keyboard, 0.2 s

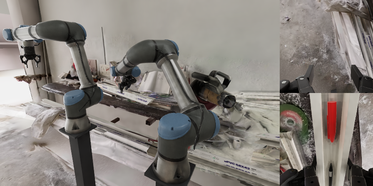R -150 391 1317, -24 94 24, -72 0 -70, 43. L -906 159 1286, -17 97 19, 75 0 66, 64. Camera 501, 0 29 96, 100 0 0

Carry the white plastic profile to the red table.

R> d23 r35 s22 e1 x40 L> x1
